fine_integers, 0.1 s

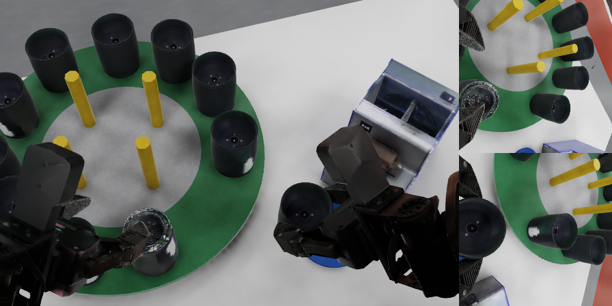R 429 -139 110, 57 30 -77, 47 -88 1, 69. L 447 106 155, 57 -38 -73, -57 -82 -2, 70. Camera 122 13 838, 49 -9 -87, -17 -98 0
42933,-13938,10992,-27284,-6855,-9869,6915,44653,10555,15504,26173,-8318,10477,6986

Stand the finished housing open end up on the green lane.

43135,-10754,11161,-27230,-6856,-9885,4586,43428,10341,14800,25172,-10370,9772,8660
